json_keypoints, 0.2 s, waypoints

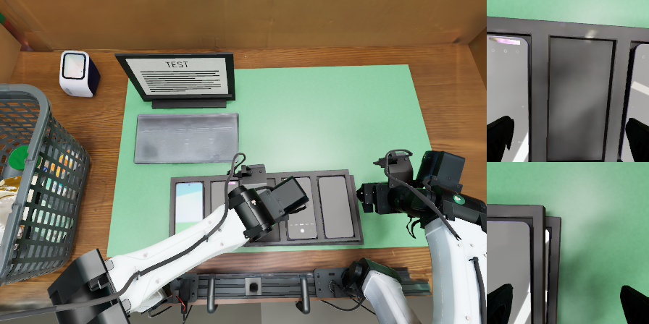R 210 -310 117, 34 1 -94, 4 -100 0, 88. L 191 -5 108, 31 -5 -95, 4 -100 7, 94. Camera 66 32 791, 33 -1 -94, -3 -100 0
{"right": {"points": [169.6, -311.2, 229.6, 208.1, -255.9, 116.6, 212.0, -363.7, 116.6]}, "left": {"points": [153.5, 1.3, 222.3, 193.2, -61.8, 112.4, 188.5, 51.8, 104.6]}}

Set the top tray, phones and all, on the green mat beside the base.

{"right": {"points": [167.2, -287.1, 229.1, 199.8, -222.4, 119.1, 202.9, -330.4, 110.0]}, "left": {"points": [153.1, 68.3, 225.1, 189.9, -0.7, 117.3, 187.4, 113.8, 104.8]}}
